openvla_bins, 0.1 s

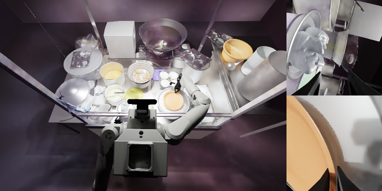R 392 -41 1541, -19 80 57, 38 -48 79, 11. L -262 236 1412, 3 -79 61, -19 -60 -77, 38. Camera 1553, -2 -49 -87

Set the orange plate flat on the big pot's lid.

128 128 128 128 128 128 0 128 128 128 128 128 128 108
